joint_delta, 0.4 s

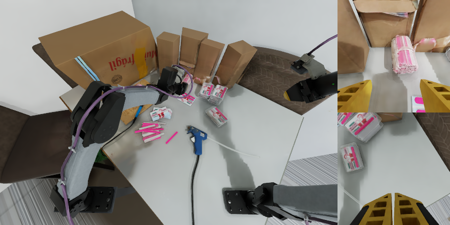R joints -26 94 95 -75 -17 -44, 331 -424 219, 36 14 -92, 34 -94 -1, 0. L joints -35 141 100 11 -4 -3, 548 -55 56, 76 -44 -48, -50 -87 2, 62. Camera 61 -2 547, 51 1 -86, 1 -100 0

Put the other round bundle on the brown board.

L481547579481474492501
